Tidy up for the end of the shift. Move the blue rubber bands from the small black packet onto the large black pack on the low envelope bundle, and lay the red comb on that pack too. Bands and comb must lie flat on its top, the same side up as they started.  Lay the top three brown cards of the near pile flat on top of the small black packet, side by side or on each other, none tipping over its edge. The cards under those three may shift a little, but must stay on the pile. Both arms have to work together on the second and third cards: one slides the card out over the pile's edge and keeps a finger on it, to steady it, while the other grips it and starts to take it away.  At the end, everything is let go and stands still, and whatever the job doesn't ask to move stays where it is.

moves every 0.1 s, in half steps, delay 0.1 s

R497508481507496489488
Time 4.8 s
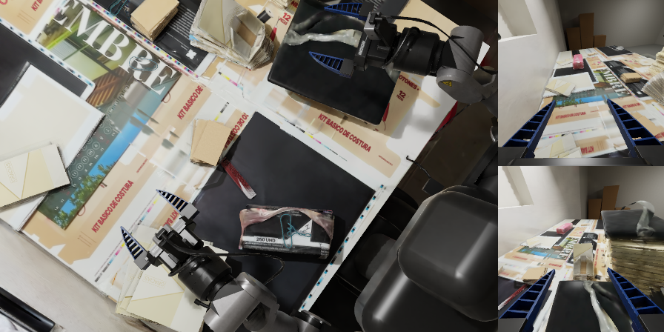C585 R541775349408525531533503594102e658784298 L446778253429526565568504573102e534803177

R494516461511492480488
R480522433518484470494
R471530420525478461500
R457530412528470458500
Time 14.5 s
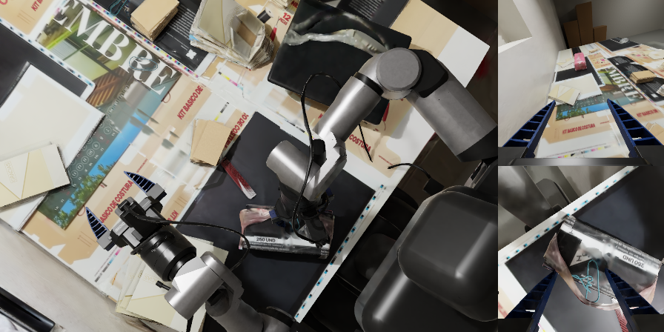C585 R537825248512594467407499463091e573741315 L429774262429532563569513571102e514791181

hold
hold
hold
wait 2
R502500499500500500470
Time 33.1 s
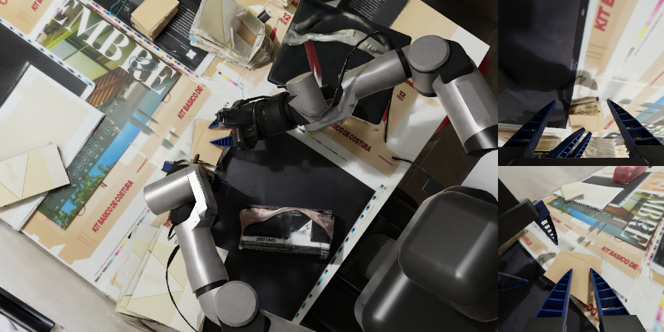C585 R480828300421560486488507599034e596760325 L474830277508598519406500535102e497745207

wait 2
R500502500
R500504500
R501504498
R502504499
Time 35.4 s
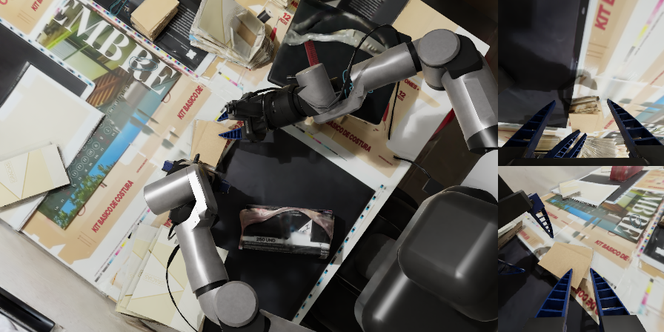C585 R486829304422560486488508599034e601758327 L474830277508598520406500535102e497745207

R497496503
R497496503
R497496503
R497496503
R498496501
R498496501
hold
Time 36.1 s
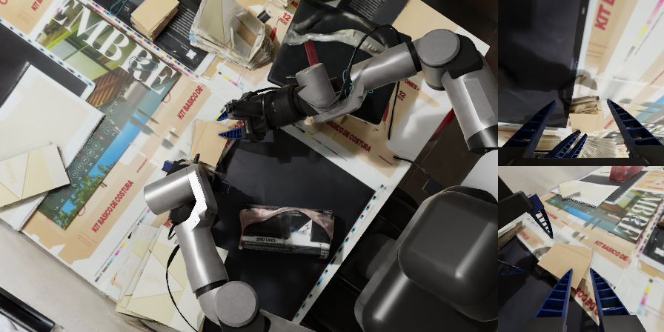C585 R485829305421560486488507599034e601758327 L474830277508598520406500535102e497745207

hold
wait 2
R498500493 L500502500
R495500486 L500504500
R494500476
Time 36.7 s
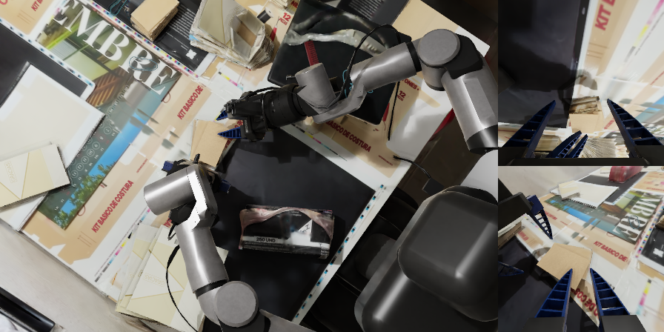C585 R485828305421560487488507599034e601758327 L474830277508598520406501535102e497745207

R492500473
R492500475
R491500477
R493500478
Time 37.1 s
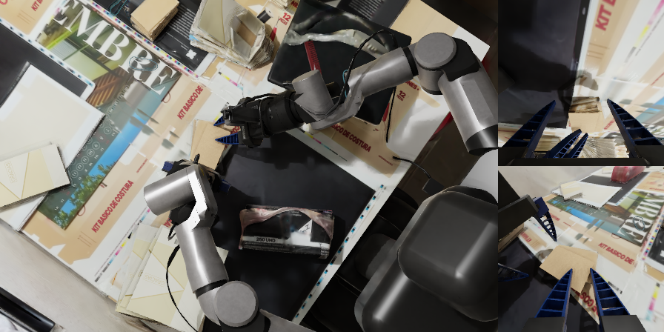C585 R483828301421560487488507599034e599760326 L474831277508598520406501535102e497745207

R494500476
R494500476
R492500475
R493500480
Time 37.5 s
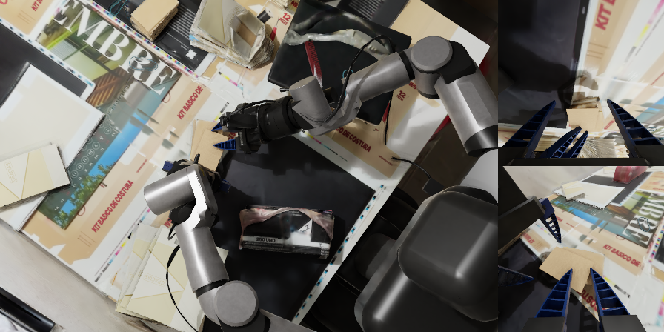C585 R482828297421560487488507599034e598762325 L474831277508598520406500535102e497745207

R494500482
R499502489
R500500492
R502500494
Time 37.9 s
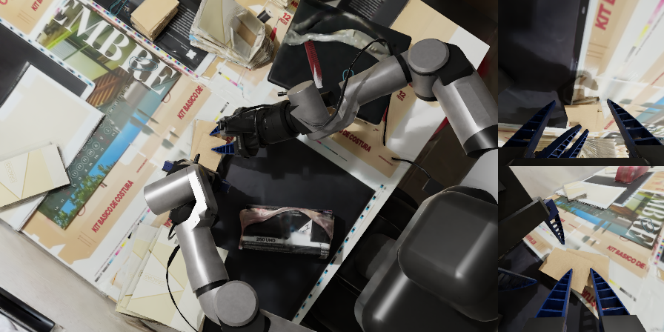C585 R481828295421560486488507599034e597763324 L474831277508598520406500535102e497745207

R499500496
R499500496
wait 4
L502500499500498500460
L504500499499498502460
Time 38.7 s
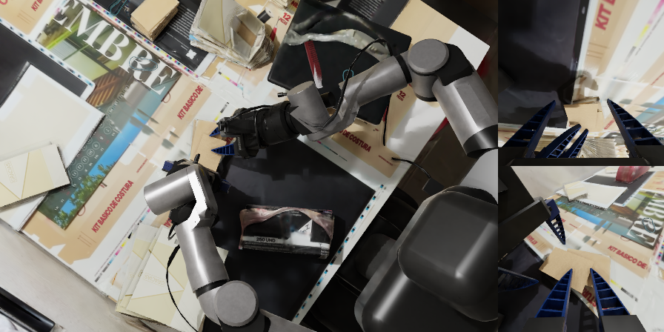C585 R481828295421560486488507599034e597763324 L474831277508598520406500535095e497745207

L503502497499498502468
L501500498500498500487
L499500498500500500494
L499500498500500500494
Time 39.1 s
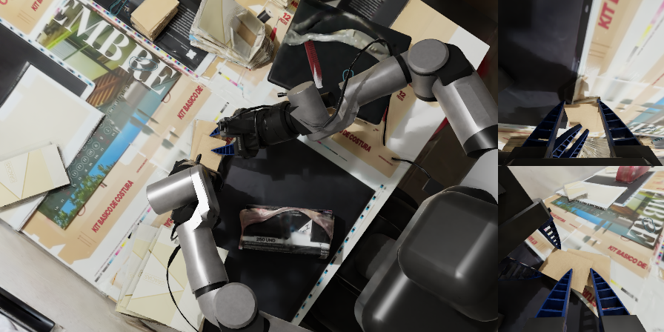C585 R481828295421560486488507599034e597763324 L475831277507598520406500534062e497745206

L500500500500500500494
L500500500500500500504
R502494507 L497498495
R502486515 L496498491
R499490537 L500484485498490499500
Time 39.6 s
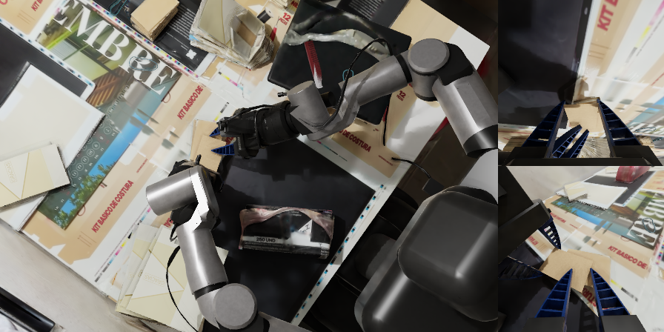C585 R481827295421560486488508599034e597762324 L474831276507598520406500535062e496744205

R497498551 L505472483496482499500
R497504567 L514462469496472501500
R497504569 L525462453494462500500
R496512547 L538466440494456500500
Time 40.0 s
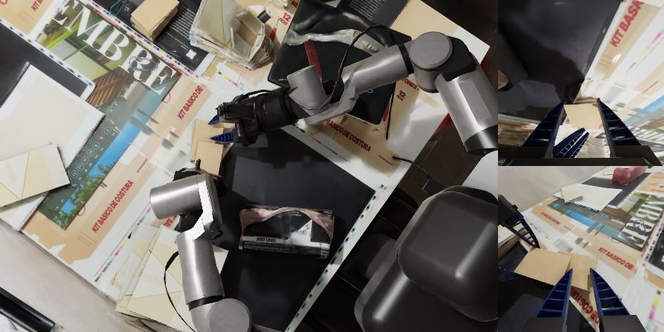C585 R480827304421560485487509599034e596757326 L477825271504598518401501516062e493739198

R496518524 L548470436496452501500
R497516495 L556478434496452501500e488468435
R497508487 L560482437496450501500e494478445
R499502489 L570484446498450501500
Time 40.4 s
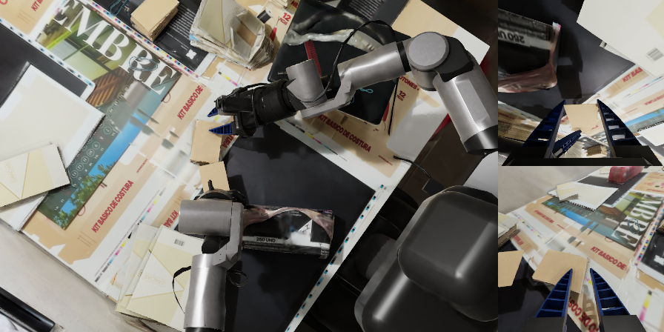C585 R479829307421560486488507599034e595756326 L487820257498599514403501477062e490730186

R501500496 L571486450499450502500
L574494453499450504500
L576498456499448504500
L580502461501450504500
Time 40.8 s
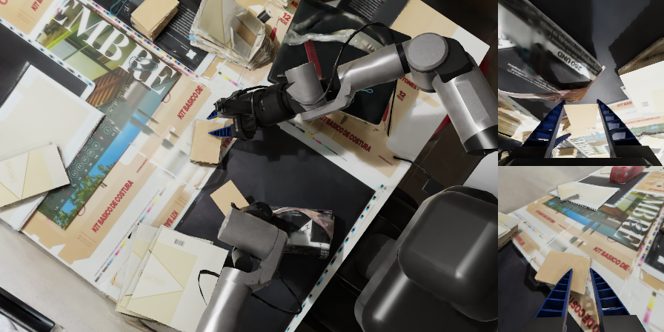C585 R479829306421560486488507599034e595757326 L502818247491599511421500439062e490726181

L583504466501452504500e502508532
L584510472501454504500e504512549
L581512482503454503500
L564514485503464503500
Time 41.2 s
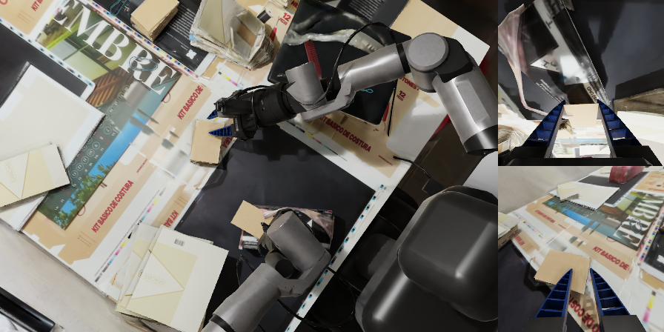C585 R479829306421560486488507599034e595757326 L518820240484598507452499413062e491727188

L546516489503472503500
L529516493501480502500e517484548
L520516495499488502500e518472542
L505510497499492504500
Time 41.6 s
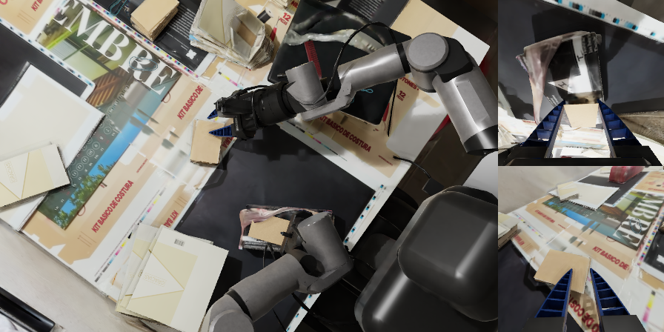C585 R479829306421560486488507599034e595757326 L527823238481598506471500404062e493728197

L502510499499494502500
L500506500
Le504490507
Le505488505
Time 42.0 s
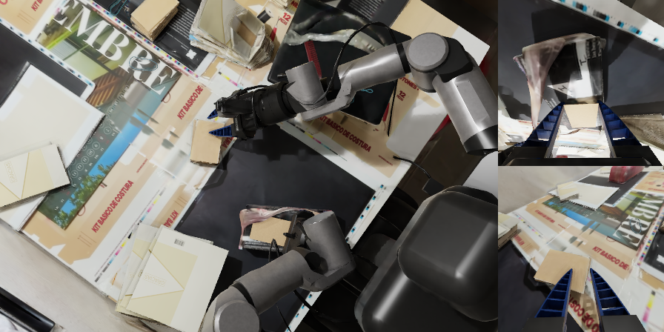C585 R479829306421560486488507599034e595757326 L528824238480598505474500403062e495727201

hold
hold
hold
R498500491 L500498500500500500538
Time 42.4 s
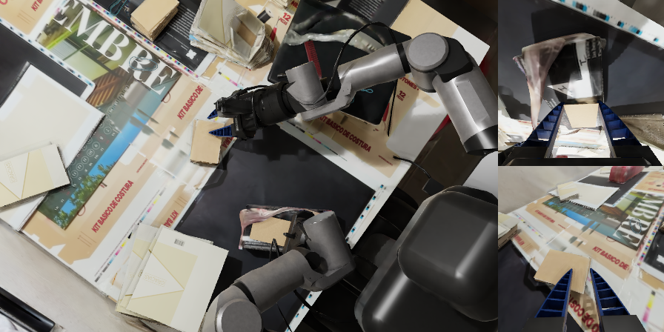C585 R479829306421560486488507599034e595757326 L528824238480598505474500403062e495725201

R498500485 L500496500500500500538
R497502479 L496486507501506498527
R497502479 L493474511501514498508
R497502479 L475468525501524498500e500460475
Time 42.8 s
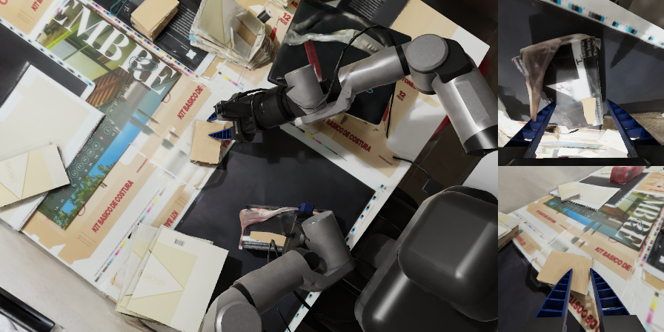C585 R479829304421560486488507599034e595758325 L527823238481598504471498404099e495724200

R498500477 L462468534499534498500e498462467
R498500477 L437472544499542498500
R495502478 L428480554499548496500
R497502479 L420486560501548496500
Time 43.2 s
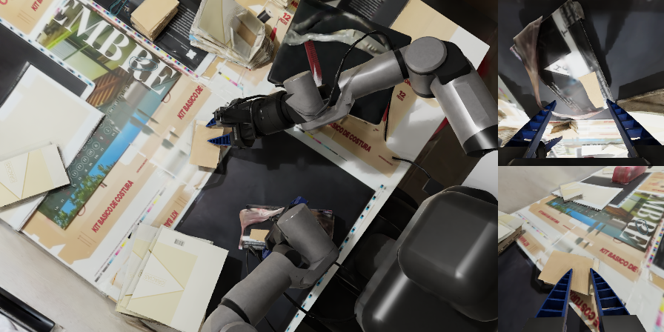C585 R478829300421560486488507599034e595761324 L518818245485599507443497418100e494719194

R497502479 L420494560499548496500
R497502481 L419500559501548498500e489532493
R498502483 L419504564502550499500e491540502
R501506490502496501500 L422512560501550496500
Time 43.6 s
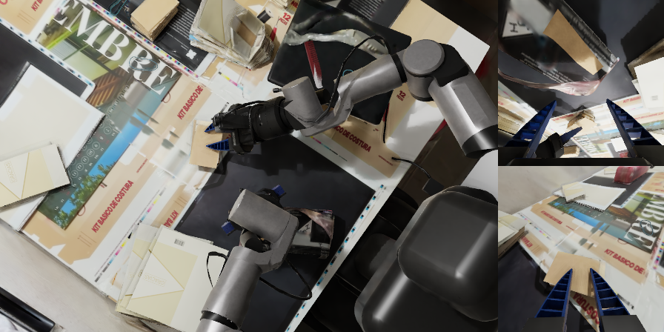C585 R478829297421560486488507599034e594762323 L501817256491599510416498446100e492722191

R502508494504494501500 L422514562503550497500
R502508501 L422520560505550497500
R502506501 L424524561505548497500
R502506501 L437530552504542499500
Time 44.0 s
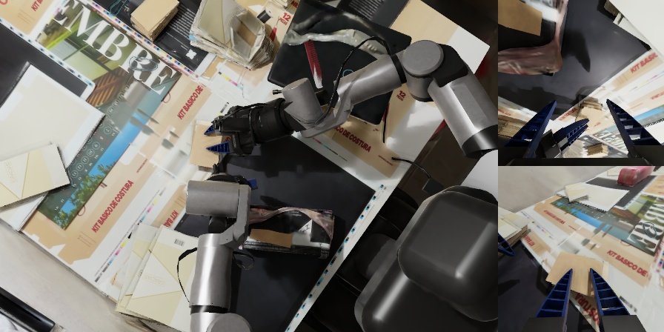C585 R478829296421559485485506599034e594762323 L485821268498599514401500484100e493731196

R502506501 L450532543504536499500
R502506501 L466530528504528499500e516550535
R502506501 L478528521504520499500e514542524
R502506501 L490524514502514499500
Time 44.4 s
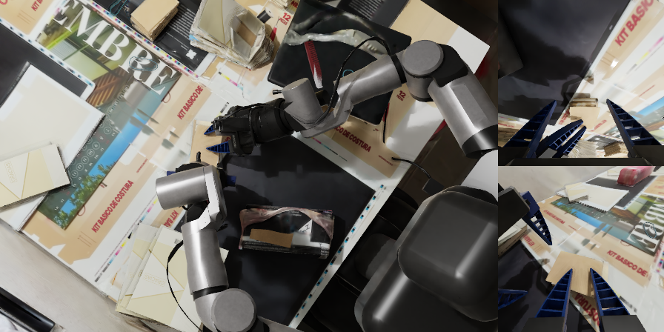C585 R478829296421559485485505599034e594762323 L475828275502599516401500511100e495741205

R502506501 L496520509502508499500
R502506501 L498510506
R502504501 L499502504
R502504501 L500496506
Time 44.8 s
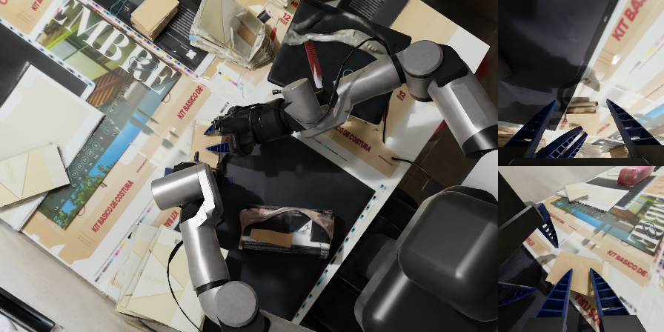C585 R477829296421559485485505599034e594762323 L474832276503599517401501516100e497745207

R502506501 L500496506
R502506501 L501496504
R502504501 L499496504
R502504501 L499498504
R502504501 L498498501
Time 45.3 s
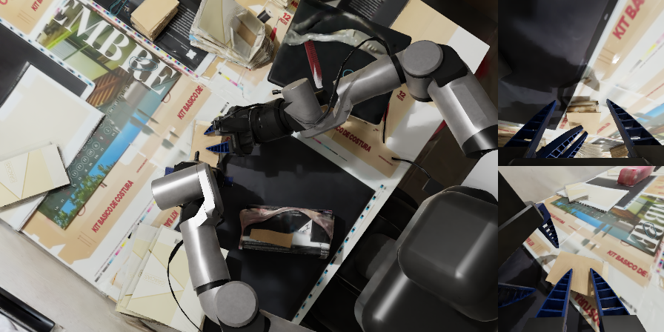C585 R477829296421559485485505599034e594762323 L474831277503598517401500516100e497745207

R504504501
R504504501
R503496505
R504488507
R506486524
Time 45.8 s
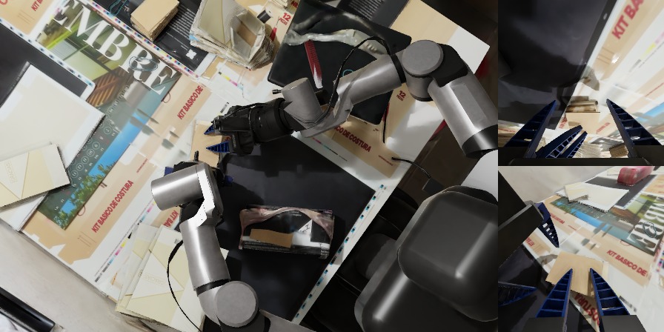C585 R478829296421560485486506599034e594761323 L474831277503598517401500516100e497745207

R504484534498502501500
R504490549
R505496553498502499500
R500504531
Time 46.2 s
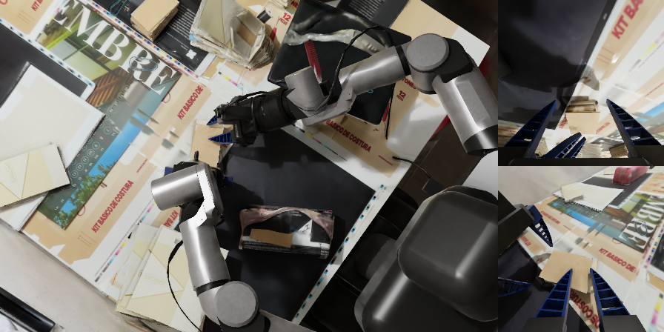C585 R480828303422560485487508599034e595758325 L474831277503598517401500516100e497745207

R494508507e501514496
R494506482e502524492
R495498480
R496496484
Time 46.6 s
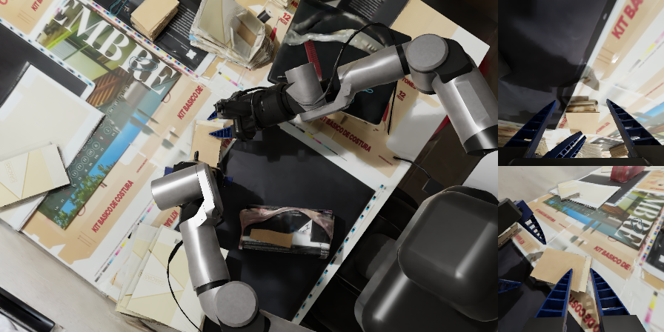C585 R479830305422561486488507599034e595758325 L474831277503598517401500516100e497745207

R499496489
R499496496
R499496496
R499496496
R499496496
hold
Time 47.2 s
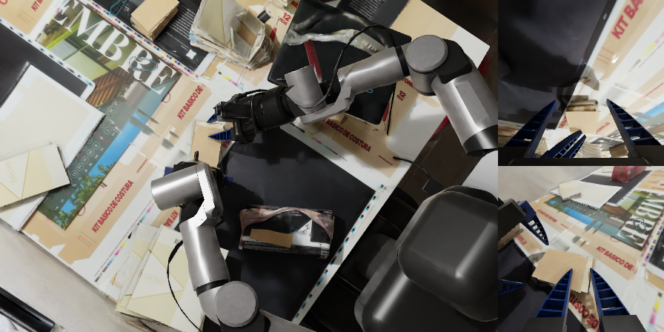C585 R479829304422560485487508599034e595759325 L474831277503598517401500516100e497745207

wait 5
R499498502
R499496502 L499500502499502502500
R499496498
R498498491
R497502487
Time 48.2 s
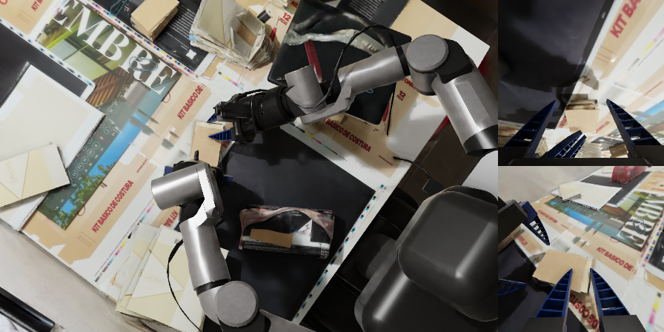C585 R479829303422560486488507599034e595759325 L474831277503598517401500517100e497745207

R498504485
R498502483
R496500483
R497500481
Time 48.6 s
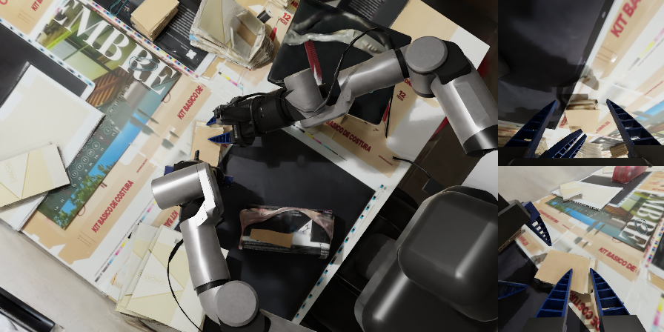C585 R479829301422560486488507599034e595760324 L474831277503598517401500517100e497745207

R497500481
R497500481
R497500481
R498502483
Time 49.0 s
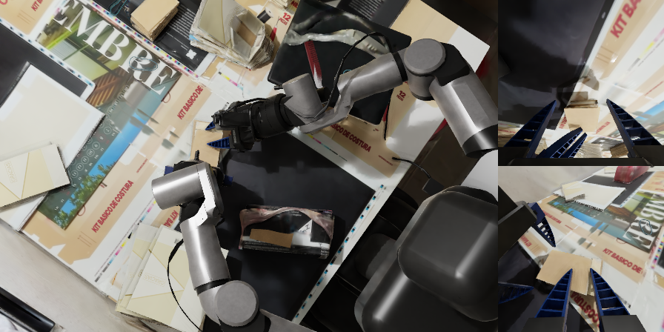C585 R478829298422560486488507599034e595762323 L474831277503598517401500517100e497745207

R498502485
R499504489502498501500
R500508492506496502500
R502506494
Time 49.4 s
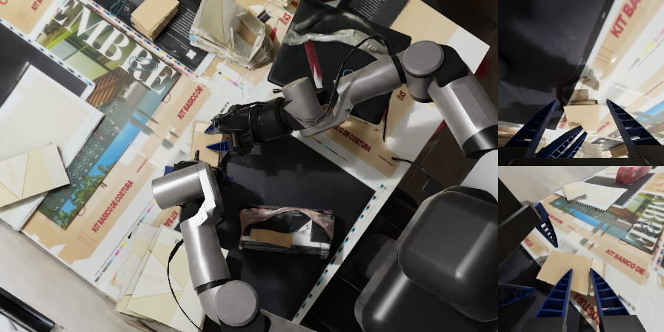C585 R478829297421560486487506599034e594763323 L474831277503598517401500517100e497745207

R503506495
R501504496
R501502496
R501502496
R501502496
R501502496
R501502496
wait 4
L502500499501498498463
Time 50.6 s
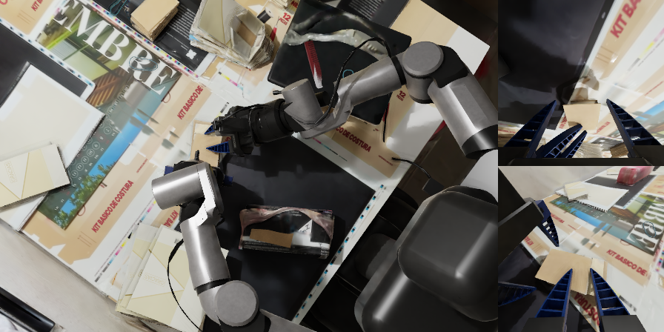C585 R478829296421560486486505599034e594764322 L474831277503598517401500517100e497745207

L502500499501496498463
L501500498500496500477
L502500499500498500494
L502500499500500500494
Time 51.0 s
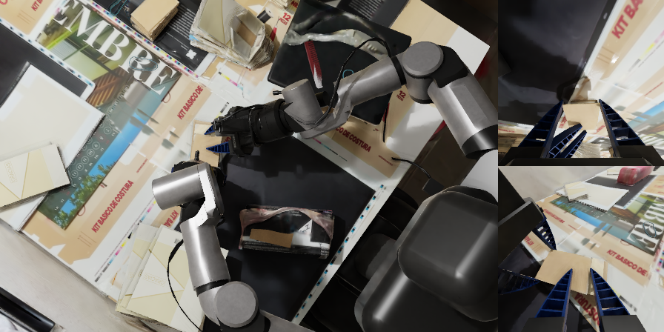C585 R478829296421560486486505599034e594764322 L474831277502598517401500515069e497745207

L502500501500500500494
L502502501499500498504
hold
hold
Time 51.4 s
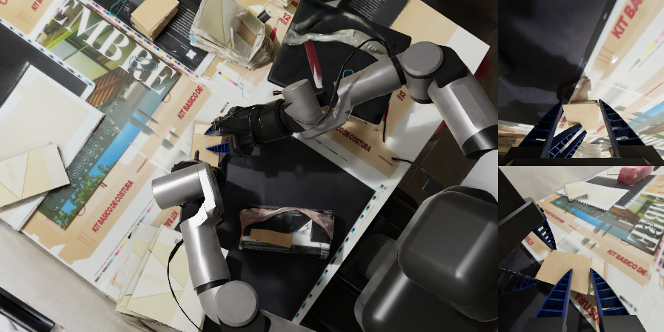C585 R478829296421560486486505599034e594764322 L474831277503599517401500516069e497745207

hold
hold
L502500494
L501500490
L500500485
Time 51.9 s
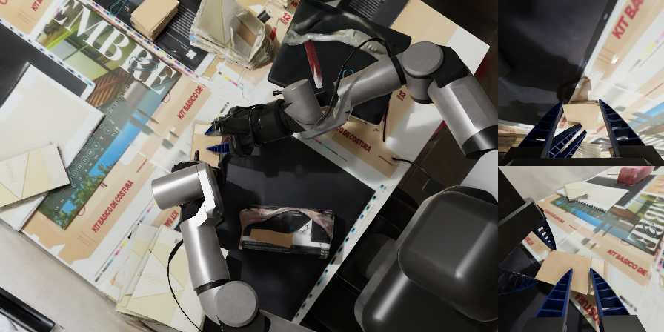C585 R478829296421560486486505599034e594764322 L474831277503598517401500516069e497745207

R501502504 L496500483
R498500506486510496500 L496494483
R498498508474520495500 L494488484
R498492508484514498500 L492484483
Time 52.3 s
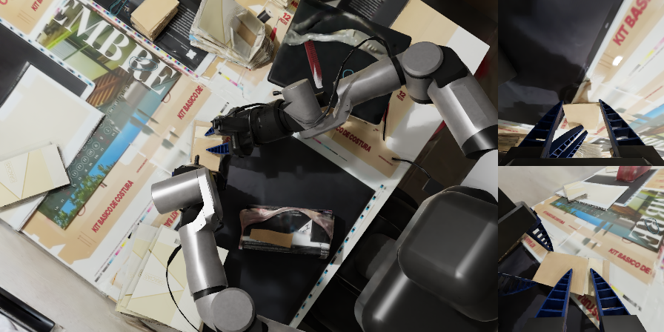C585 R478829295421560485490512599034e594764322 L475831274504598517401501516069e495744204

R498486506496504499500 L494480484
R499478510 L494482484
R498470516 L492484483
R499480529505498503500 L498480483499490502500
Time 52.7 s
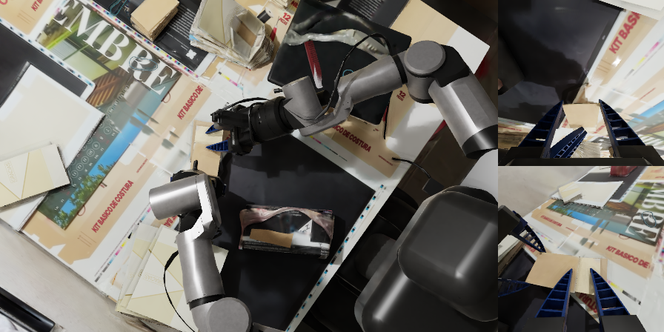C585 R478828297422561485494517598034e595763323 L474828271504599517401501516069e493741200

R498492539509494504500 L504474485499482502500
R501504554512492503500 L524472477498472501500
R500504562514492504500 L540472467496462501500
R497506536510496503500 L560474458496456501500
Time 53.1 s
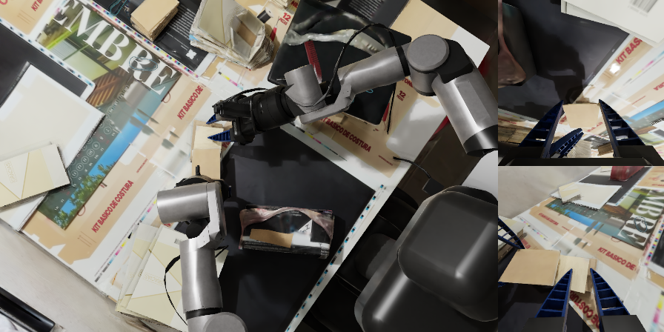C585 R479828304422560485489511599034e595759325 L478823266501599516400501497069e491737194

R492508506 L570476454496448501500e493474457
R492502483e500520492 L578482452496448501500e495482464
R492496482e504520493 L581484457499450502500
R495494486 L582488455499450502500
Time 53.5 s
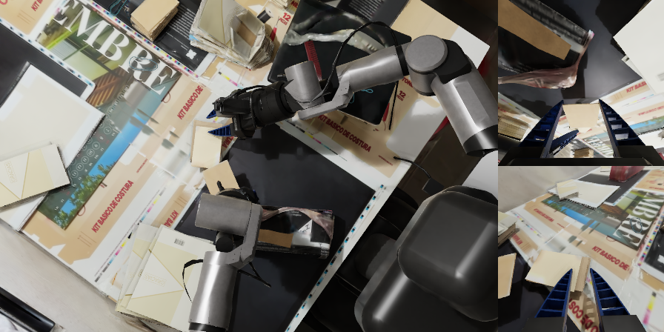C585 R479830306422561486488507599034e595759325 L494819257495599512410501457069e490731187

R497494489 L578492452499450502500
R497494495 L578498452499450504500
R495494497 L580500453499450504500
R495494497 L579506457499450504500
